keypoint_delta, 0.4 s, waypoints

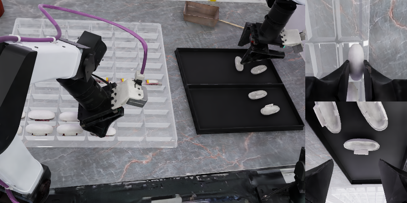R 389 651 763, -1 100 5, -6 5 -100, 75. L -13 668 451, 55 84 -1, 8 -6 -100, 22. Camera 713, 12 77 63, 99 -16 0

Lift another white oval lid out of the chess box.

R499532504504507487507494478 L499500503496504531499500486
